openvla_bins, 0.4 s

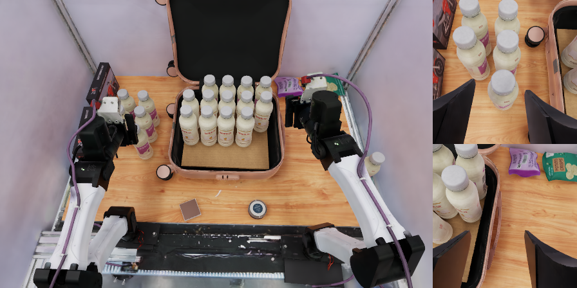R 251 -108 835, -6 -61 79, 99 -15 -3, 60. L -291 -57 870, 4 -63 77, 100 2 -3, 57. Camera 961, -2 -51 -86

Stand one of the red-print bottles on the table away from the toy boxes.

62 119 132 119 102 94 172 128 128 125 130 128 128 166
